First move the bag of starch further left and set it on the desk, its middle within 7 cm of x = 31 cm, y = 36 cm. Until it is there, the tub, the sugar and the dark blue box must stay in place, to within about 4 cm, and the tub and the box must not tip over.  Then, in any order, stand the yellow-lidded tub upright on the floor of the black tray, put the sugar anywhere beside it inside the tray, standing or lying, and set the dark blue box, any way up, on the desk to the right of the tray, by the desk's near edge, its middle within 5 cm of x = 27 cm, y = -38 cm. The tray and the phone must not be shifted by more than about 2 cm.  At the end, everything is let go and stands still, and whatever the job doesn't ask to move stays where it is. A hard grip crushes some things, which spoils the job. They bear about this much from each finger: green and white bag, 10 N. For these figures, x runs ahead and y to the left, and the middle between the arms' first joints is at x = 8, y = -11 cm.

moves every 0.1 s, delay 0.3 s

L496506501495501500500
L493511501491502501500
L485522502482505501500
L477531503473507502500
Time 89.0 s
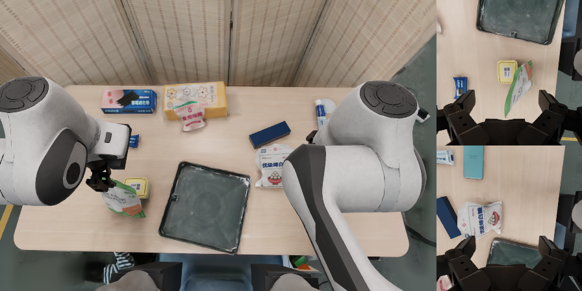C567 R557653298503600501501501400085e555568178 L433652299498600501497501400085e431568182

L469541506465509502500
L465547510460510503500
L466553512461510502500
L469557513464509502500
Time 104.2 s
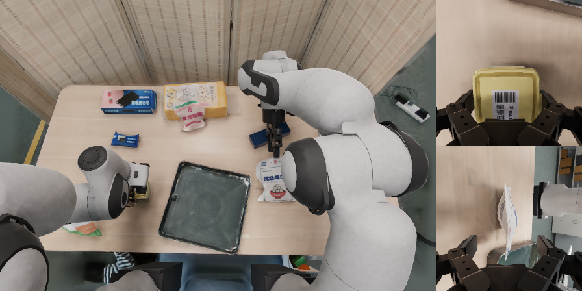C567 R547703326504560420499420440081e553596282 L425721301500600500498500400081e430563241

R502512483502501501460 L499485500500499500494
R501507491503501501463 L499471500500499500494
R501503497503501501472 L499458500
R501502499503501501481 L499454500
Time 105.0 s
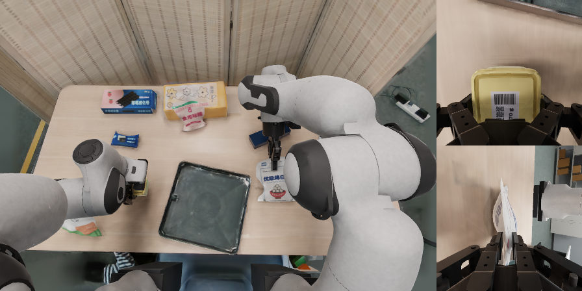C567 R547708317504558419498419442013e553592280 L425714302501600499498499400065e430561233

R500495500 L496495492
R499488501 L496496492
R499480501 L496496493
R499477500 L497495494
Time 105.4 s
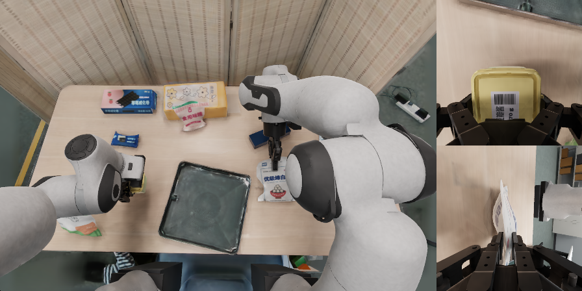C567 R547708317504560420498420440012e553591279 L425708302501600500498500400065e430560225

R499474498 L498495496
R499478496 L499496498
R499483495496500501490
R499487494496500501490
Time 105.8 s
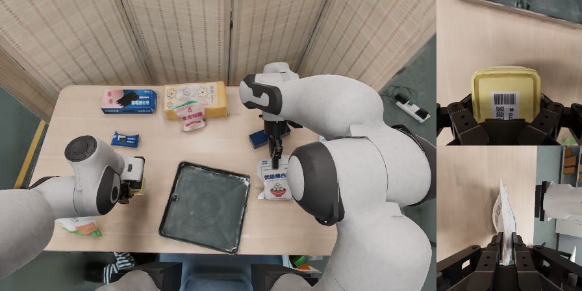C567 R548705318504562422498422438012e553589277 L425708301500600500499500400065e430560224

R499489494495500501490
R498490494496500501490 L500502501
R498489495496500501490 L500502501
R498491496496500501490 L500502501
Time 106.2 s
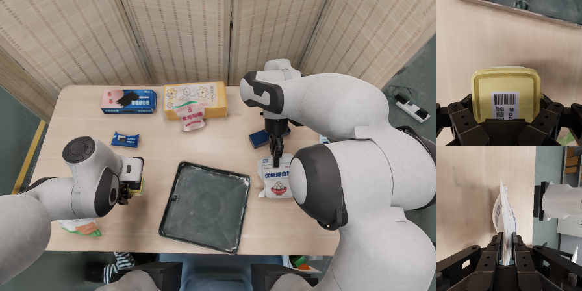C567 R548703318504563422498422437012e553588276 L424707300500600500499500400065e430560222

R497492499 L500502501
R497495501 L500502501
R498498503 L500502501
R499500503 L500502501
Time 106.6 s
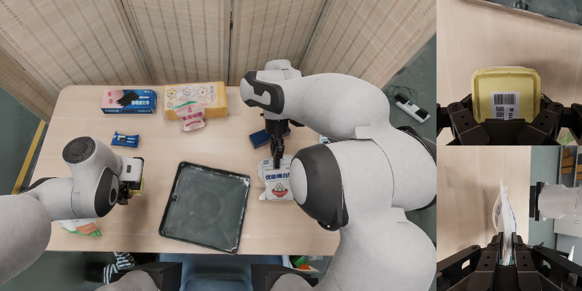C567 R548701316504560420498420440012e554588276 L424707300500600500499500400065e430560222

R500501502 L500502501
R500502501 L500501502
R500503501 L500501502
R500503500 L500500503
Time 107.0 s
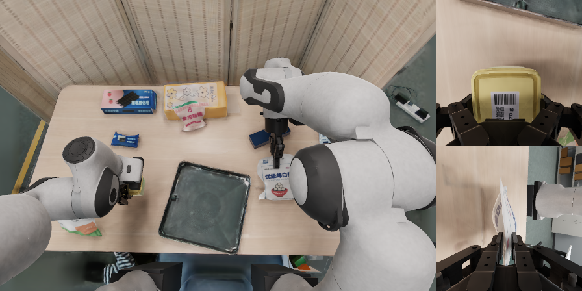C567 R547700316504560420499420440011e553587276 L424707300500600500499500400065e430560222

R500503500 L500500503
R500503500 L500499503
R500503500 L500500502
R500502501
hold
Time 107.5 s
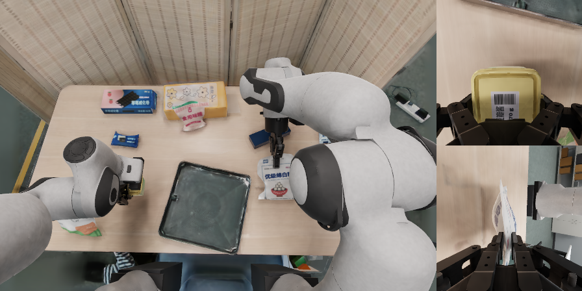C567 R547700317503560420499420440011e553588276 L424707300500600500499500400065e430560222

hold
hold
hold
hold
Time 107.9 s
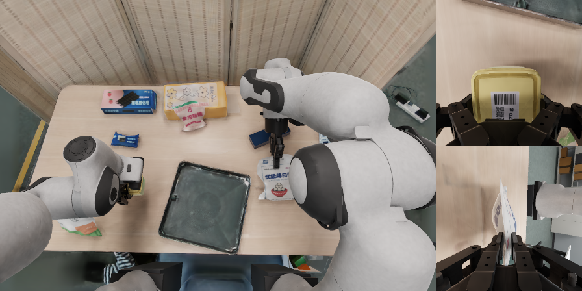C567 R547701316503560420499420440011e554588276 L424707300500600500499500400065e430560223

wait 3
R500488499
R500476499
R481471487502502500490
R463469475504505500490
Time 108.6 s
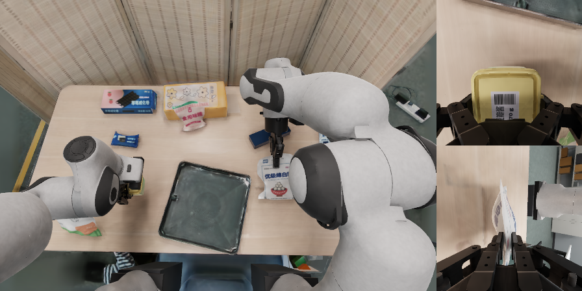C567 R547700317503560420499420440011e553588276 L424707300500600500499500400065e430560223

R443476459505508500490
R431484445506510498490
R426494438507510497490
R426500435508511497490
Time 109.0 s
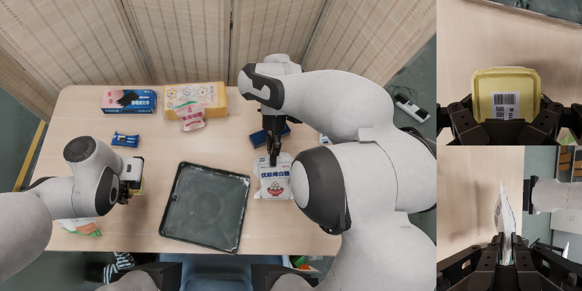C567 R541695315500559419499419441011e553585274 L424707301500600500499500400065e430560223

R428502434508512497490
R431502436508512497490
R441511443508512496490
R449520450508511496490
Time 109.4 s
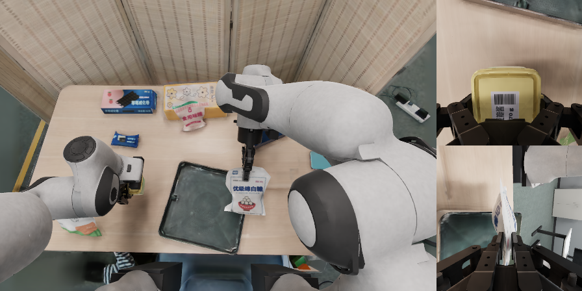C567 R517692301491561421495421439011e549577264 L424707301500600500499500400065e430560223

R471529466507508496490
R489535480506506497490
R502532491505505497490
R505529497504504498490
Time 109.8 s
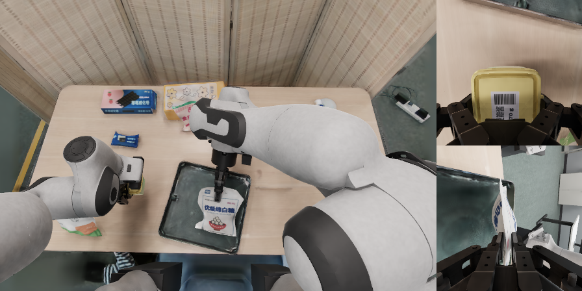C567 R496695286485564424489423437011e544572256 L424707301500600500499500400065e430560223

R504521499503503498490
R503515500502503499490
R503510500502502499490
R503507501503502499490
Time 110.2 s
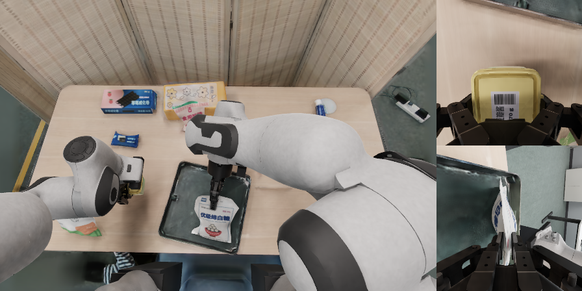C567 R494702283484566427486425436011e543573257 L424707301500600500499500400065e430560223

R502506501503502499490
R502505501503502499490
R502504499
R502504498
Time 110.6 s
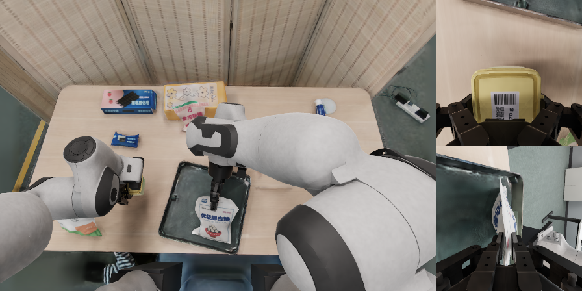C567 R494704283484566426485425436011e543573258 L424707301500600500499500400065e430560223

R502503498
R501503498
R501503498
R501503498
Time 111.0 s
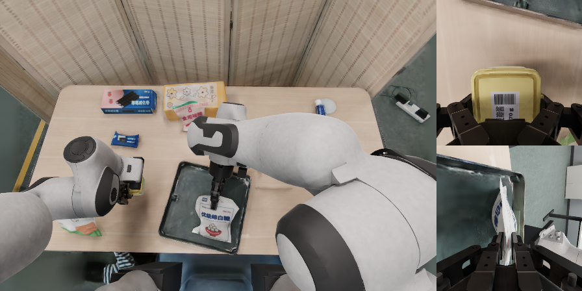C567 R494705283483566427484425436011e543573258 L424707301500600500499500400065e430560223

R501503499
R501503500
R502503500
R502503501
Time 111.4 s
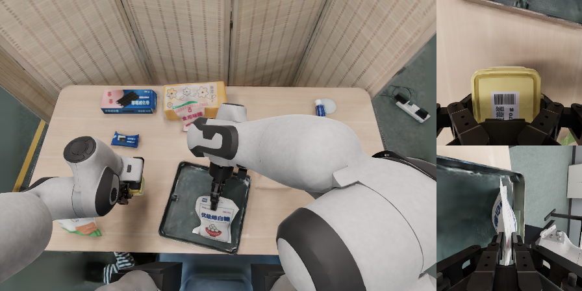C567 R494705283483567428483426435011e543573257 L424707301500600500499500400065e430560223

R502503501
R502503501
R501503501
R502501502500499500540
R502500504500499500540
R504492512500499500540
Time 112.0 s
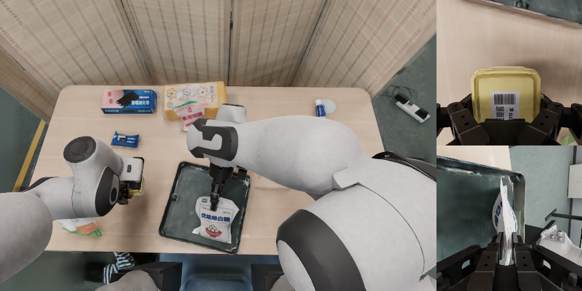C567 R494705283483568428483426435011e543573256 L424707301500600500499500400065e430560223

R505482518499498501540
R514473537502497503540
R522466553504495505540
R537472565510491509538
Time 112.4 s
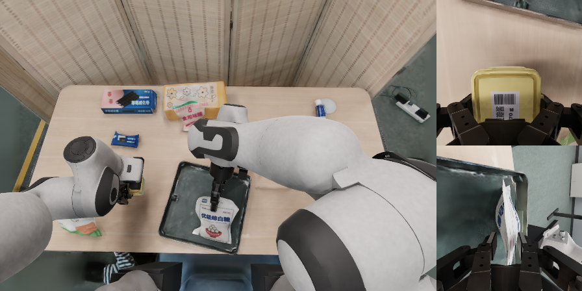C567 R495706284482569430482427433034e543573256 L424707301500600500499500400065e430560223

R548482571515489513529
R556492571518487515521
R558500571520486516512
R557503571521486516500
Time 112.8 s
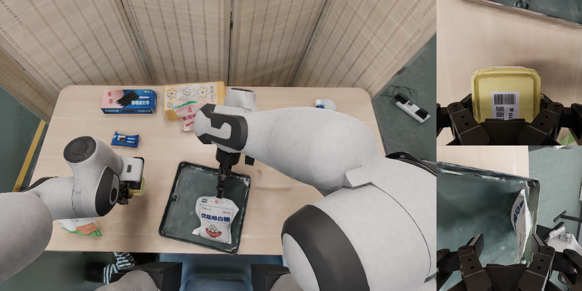C567 R502702298482575436489434426069e545572257 L424707301500600500499500400065e430560223

R555505571521485516500
R554506572521485516500
R554509574521485517500
R554511575521485517500
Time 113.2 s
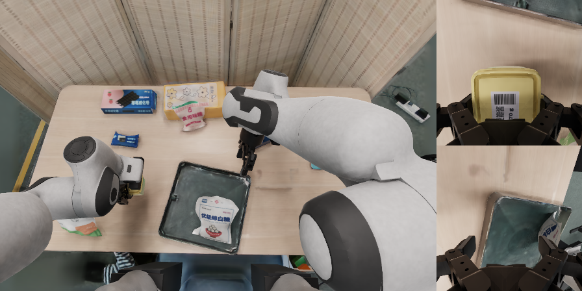C567 R519703319476585453508453412085e551572258 L424707301500600500499500400065e430560223

R552513576520486518500
R545523569518487517500
R538532563516489516500
R521538545509492512500
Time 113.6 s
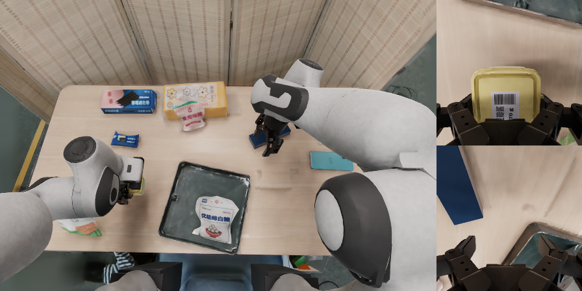C567 R537705339470591471527479406085e557575261 L424707301500600500499500400065e430560223

R507540530504495509500
R496527520501497506500
R491514515500498505500
R491502513500499505500
